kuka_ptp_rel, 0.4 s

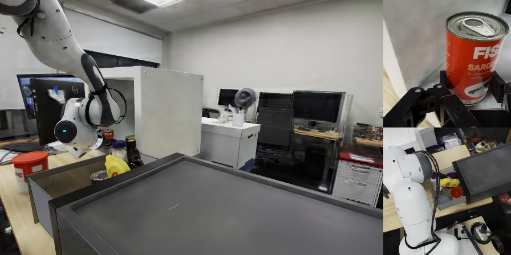R joints -18 30 33 -125 150 146 0, 623 232 60, 72 56 -41, 61 -79 1, 53. Camera 136 -599 350, 81 55 -21, 57 -82 4

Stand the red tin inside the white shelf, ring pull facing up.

PTP_REL {A1 -0.08, A2 -0.11, A3 0.07, A4 -0.10, A5 -0.04, A6 0.03, A7 0.03}
GRIP(13.3)
